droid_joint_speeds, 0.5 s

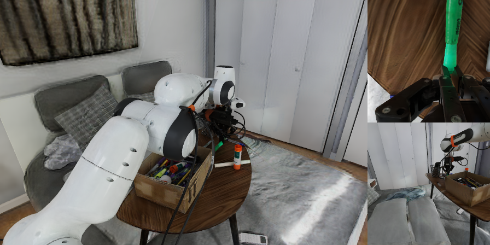R joints -4 46 12 -60 -10 108 9, 769 48 29, 1 0 -100, 1 100 0, 11. Camera -52 -349 590, 71 53 -45, 58 -81 -5

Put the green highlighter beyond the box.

[0.00, 0.00, 0.00, -0.01, 0.00, 0.01, 0.00, 1.00]
